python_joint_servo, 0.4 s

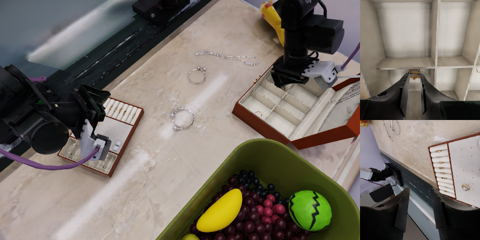R joints 5 73 40 -35 -46 22, 211 -154 125, 20 74 -64, -5 -64 -76, 39. L joints -5 130 100 -36 -1 -1, 500 270 25, 40 -2 -92, -5 -100 0, 19. Camera 543 -255 622, -30 34 -89, 75 66 0
right.servo_j([0.083, 1.274, 0.706, -0.607, -0.804, 0.392])
right.gripper.move(0.039)
left.servo_j([-0.083, 2.272, 1.751, -0.626, -0.010, -0.020])
left.gripper.move(0.019)

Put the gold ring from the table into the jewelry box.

right.gripper.move(0.040)
left.gripper.move(0.032)
